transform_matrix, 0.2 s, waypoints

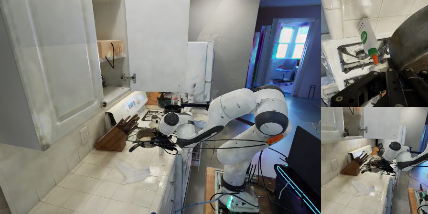R 455 -103 203, 34 -61 -71, 94 19 29, 6. Camera 174 876 816, 25 -90 -37, -96 -27 0
matrix: 0.047 0.938 0.343 0.455 0.767 0.186 -0.615 -0.103 -0.640 0.292 -0.711 0.203; gripper: 0.006

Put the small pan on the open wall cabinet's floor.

matrix: -0.104 0.893 0.438 0.455 0.758 0.356 -0.546 -0.119 -0.644 0.275 -0.714 0.303; gripper: 0.000
